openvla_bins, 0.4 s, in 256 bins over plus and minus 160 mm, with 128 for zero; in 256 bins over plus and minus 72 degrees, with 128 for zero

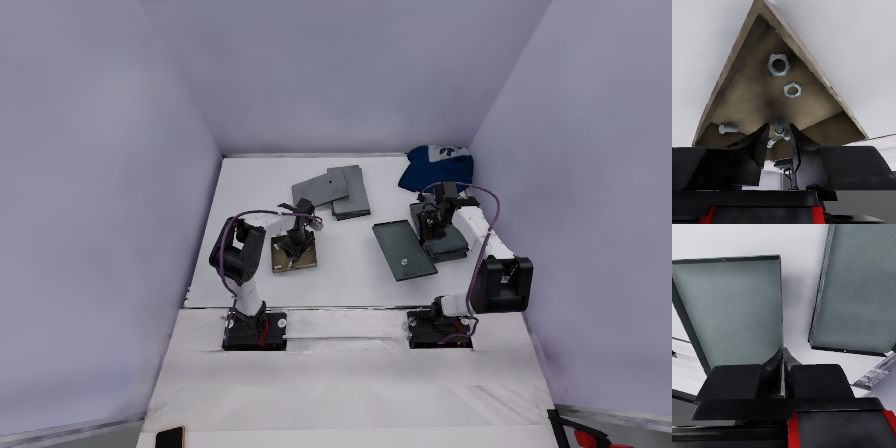R 300 61 948, -22 31 93, 96 -10 26, 2. L -160 121 1027, -1 51 86, 81 51 -29, 34. Camera 969, 0 -50 -87

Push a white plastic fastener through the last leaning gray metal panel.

162 116 120 131 131 127 0 128 128 128 128 128 128 94
